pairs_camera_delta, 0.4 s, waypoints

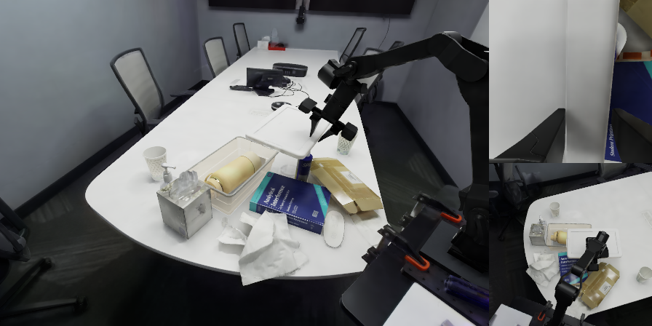R 233 -87 790, -32 67 67, 80 57 -19, 23. Camera 602, 3 -82 -57

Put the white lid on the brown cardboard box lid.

position x=+166 y=+26 z=-5 rotation rx=+0.2 ry=+1.2 rz=+0.8 grip=-23
